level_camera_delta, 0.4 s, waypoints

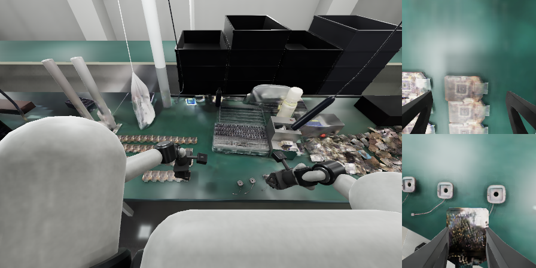R 308 625 317, -32 88 33, 91 20 35, 35. L -63 633 369, 22 98 0, -5 1 -100, 75. Base. Camera 694, 0 72 69, 100 0 0

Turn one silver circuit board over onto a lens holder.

R517511497502496485490 L493512503501500515501 B500500500
